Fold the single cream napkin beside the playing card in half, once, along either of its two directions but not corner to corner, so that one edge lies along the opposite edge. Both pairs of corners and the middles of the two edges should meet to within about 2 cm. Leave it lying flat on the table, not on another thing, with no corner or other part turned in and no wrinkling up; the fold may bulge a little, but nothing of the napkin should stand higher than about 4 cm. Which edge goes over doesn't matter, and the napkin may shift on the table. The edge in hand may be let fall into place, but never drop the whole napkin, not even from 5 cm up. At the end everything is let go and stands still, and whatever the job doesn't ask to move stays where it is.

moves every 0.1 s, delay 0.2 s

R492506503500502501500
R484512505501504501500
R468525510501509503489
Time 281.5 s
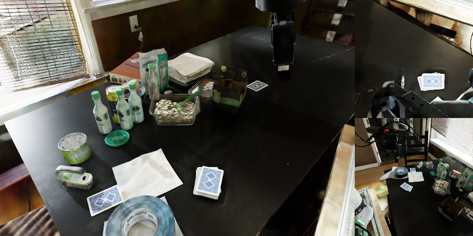C537 R545550346524597500469508405088e636455304

R454536515501514504489
R444546518501517504483
R438552520501519503491
R434554521500520503485
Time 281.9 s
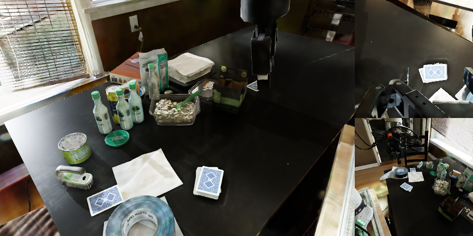C537 R537557348520598500461508408076e629453307

R431555521500520504492
R432557521500520504486
R433559521500520504491
R436561521501520504485
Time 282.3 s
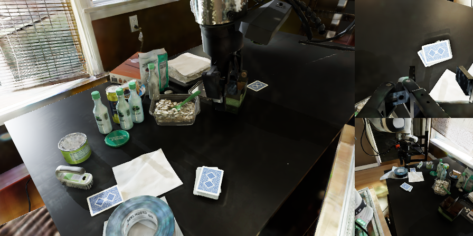C537 R520573354514599499445507417058e609450317

R438564522502520504491
R442567522502519504488
R445570521502519504494
R453570519502518504500
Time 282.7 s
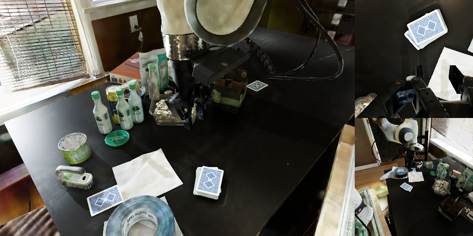C537 R503591358508600498429504430041e588454329

R459570518502517504500
R469562514502515504500
R476553511502513503500
R484537508502509502500
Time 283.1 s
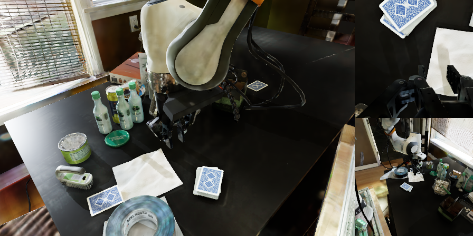C537 R491611362503600498418502443036e570464339

R488525507503506502500
R491512506503504502500
R493504506502502501500
R494499505
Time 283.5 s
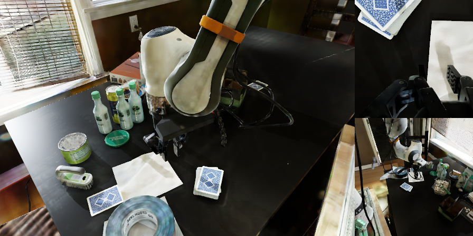C537 R488623363501600498413500451036e562472343

R495498506
R496499505
R497499505
R498500504
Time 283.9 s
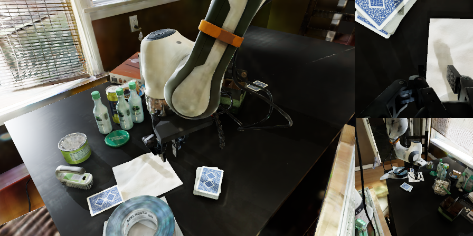C537 R487624363500600499412500452036e561472343

R498500502
hold
hold
hold
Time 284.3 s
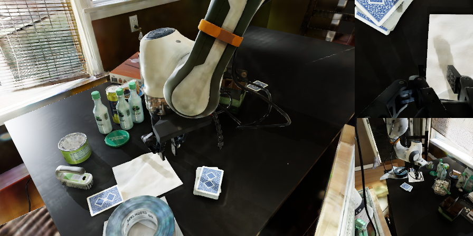C537 R486624364500600500412500452036e561473343

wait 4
R501501498
R500503496
R500504495
R499506494
R498507494
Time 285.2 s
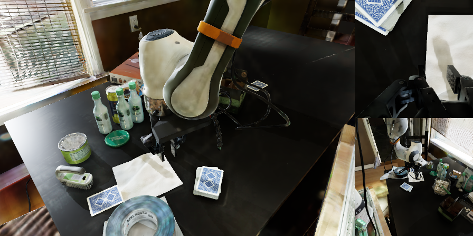C537 R486624364500600500412500452036e560473343

R498507495
R497508496
R497508497
R497507499
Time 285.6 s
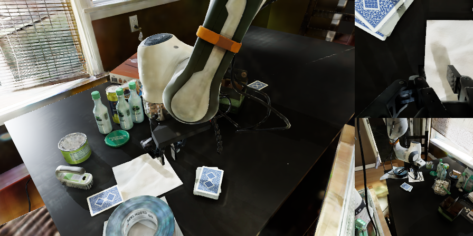C537 R486626362501600500412501452036e559474342

R497508500
R497509501
R497509501
R496510500
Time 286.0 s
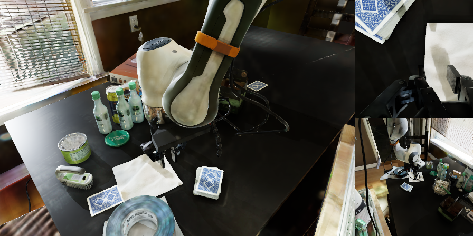C537 R486628361502600499412502452036e558475342

R496510500
R496509500
R496509500
R496510501
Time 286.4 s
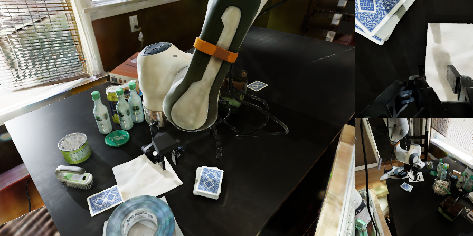C537 R486630361502600499412502452036e556477343

R496509501
R496509501
R496510501
R496508500
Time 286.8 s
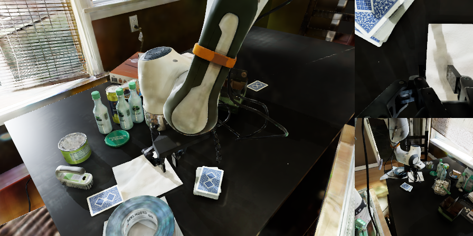C537 R487633361503600499412502452036e555478343

R496509500
R496510500
R496509500
R496509501
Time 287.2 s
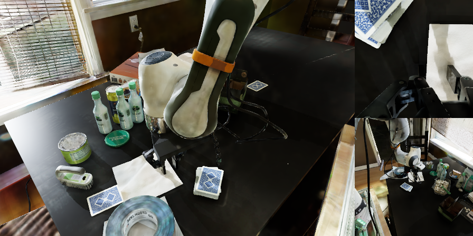C537 R487635361503600499412502452036e554480344

R496510501
R497512500
R497514500
R500500500500500500500
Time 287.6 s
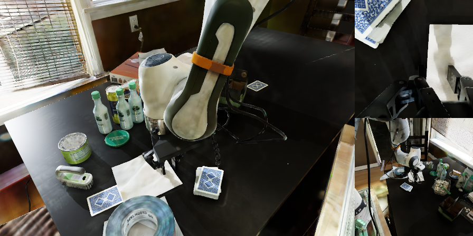C537 R486636361502600500412502452036e553480344

hold
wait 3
R501500500500500500464
R501500500500500500464
R501500500500500500468
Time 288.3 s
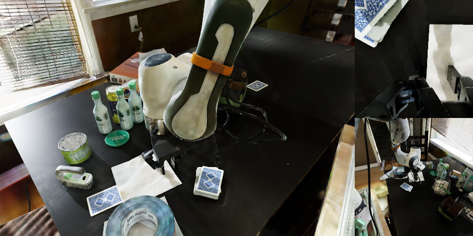C537 R486636361502600500412501452034e553481344

R502501499500500500478
R502502498500500500488
R502501498500500500492
R502501498500500500492
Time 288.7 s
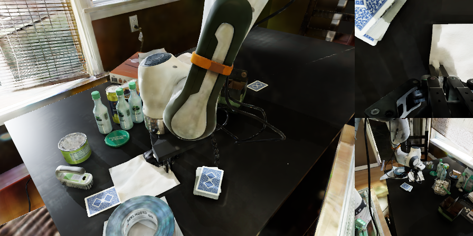C537 R485636362502600500412501452009e553480343

R502501499500500500492
R502501499
R502501499
R502501499
R502501499
R501493499
R501485499
R502469501
R503453503
R499440503
R495432501
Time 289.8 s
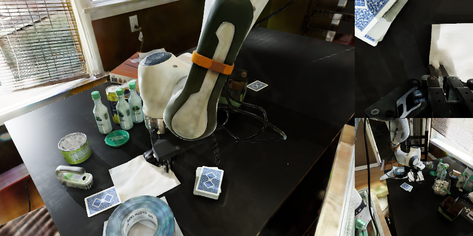C537 R485634362502600500412502452009e554479343

R484439493
R475448486
R466471480
R457490477
